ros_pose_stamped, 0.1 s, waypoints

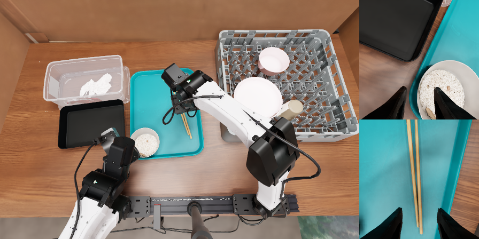R 358 14 111, 21 5 -98, 20 -98 0, 35. L 208 237 104, 59 14 -79, 46 -87 19, 31. Camera 69 36 792, 33 0 -95, -2 -100 -1
right_pose: {position: {x: 0.3584, y: 0.0141, z: 0.1115}, orientation: {x: -0.989, y: -0.102, z: -0.110, w: 0.012}}
right_gripper: {position: 0.0352}
left_pose: {position: {x: 0.2083, y: 0.2365, z: 0.1044}, orientation: {x: 0.911, y: 0.258, z: 0.323, w: 0.013}}
left_gripper: {position: 0.0315}

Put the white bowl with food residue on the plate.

right_pose: {position: {x: 0.3584, y: 0.0141, z: 0.1095}, orientation: {x: -0.989, y: -0.099, z: -0.112, w: 0.011}}
right_gripper: {position: 0.0362}
left_pose: {position: {x: 0.2083, y: 0.2365, z: 0.1044}, orientation: {x: 0.912, y: 0.253, z: 0.323, w: 0.014}}
left_gripper: {position: 0.0304}
